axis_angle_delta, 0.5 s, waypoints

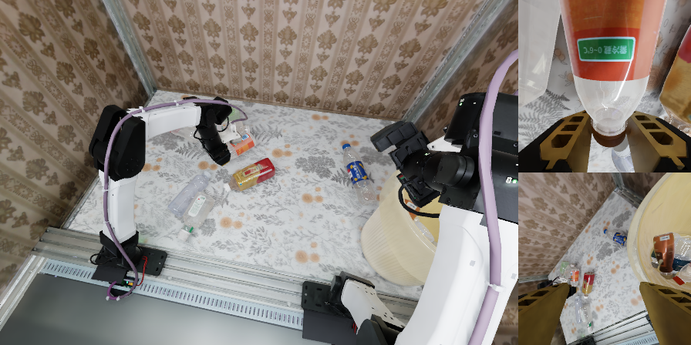R 228 -315 364, 66 3 -75, -52 -71 -48, 93. L 384 136 46, 5 -11 -99, -67 -74 5, 38. Camera -92 -100 751, 53 10 -84, 19 -98 0

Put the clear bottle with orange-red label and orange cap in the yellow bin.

right position: 3.0 5.7 -1.0; rotation: 0.31 -0.87 0.38 21.2; gripper: 9.4
left position: -1.8 -6.5 7.0; rotation: -0.94 0.09 -0.34 22.4; gripper: 0.0
